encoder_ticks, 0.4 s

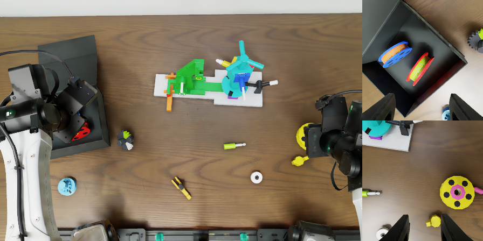R joints -8 58 54 -54 -9 -11, 260 -264 214, 54 6 -84, 10 -99 -1, 28. L joints 14 78 73 -64 4 53, 293 321 220, 36 5 -93, -56 -78 -26, 46. Camera 42 40 915, 33 2 -94, 0 -100 -2
1952,2711,2662,1439,1947,1917,28,2213,2930,2876,1320,2089,2653,46

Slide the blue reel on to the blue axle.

1866,2645,2624,1406,1864,1797,28,2197,3080,2986,1279,2029,2859,47
